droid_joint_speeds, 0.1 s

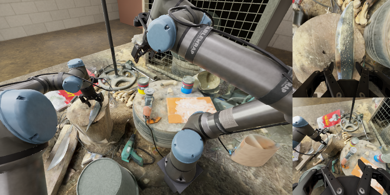R joints -73 -54 -112 -78 84 15, 373 -387 625, 47 2 -88, 1 -100 -1, 88. L joints -117 -130 -72 -68 86 10, 588 -137 288, -3 -9 -100, -59 -80 9, 76. Camera -135 -40 919, 61 -43 -66, -59 -81 -1

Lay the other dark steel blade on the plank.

[0.00, 0.00, 0.00, 0.00, 0.00, 0.00, 0.00, 0.00, -0.01, -0.02, 0.03, 0.00, 0.00, 0.13]
